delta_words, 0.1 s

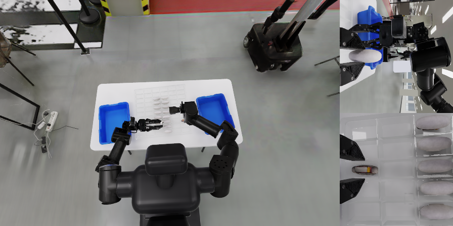R 117 1275 455, 0 100 0, -6 0 100, 32. L -65 1163 375, 100 0 6, 6 0 -100, 22. Camera 1328, 0 93 37, 100 0 0

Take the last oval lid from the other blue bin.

R right 1 away 1 tipaway 0 close 1 L right 0 close 22
